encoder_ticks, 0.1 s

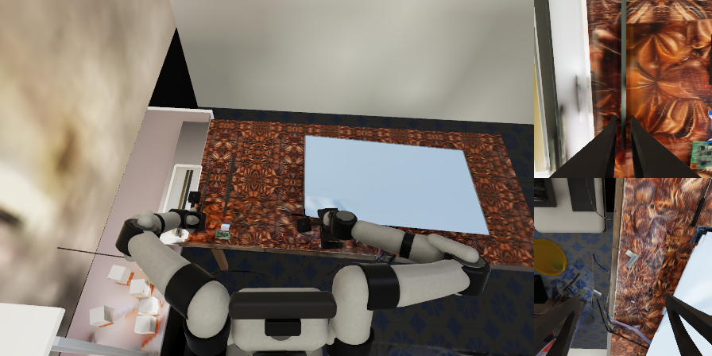R joints -55 73 -74 -142 -6 57 -58, 307 -173 163, 1 1 -100, 100 3 1, 89. L joints -70 42 -113 -71 111 9 7, 415 306 21, 36 -4 -93, -9 -100 0, 13. Camera -94 23 1205, 52 1 -86, 1 -100 -1
1425,2882,1201,434,1978,2696,1394,89,1253,2525,762,1240,3305,2152,2123,13

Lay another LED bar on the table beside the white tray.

1425,2882,1201,434,1978,2696,1394,89,1258,2522,762,1243,3303,2145,2127,11
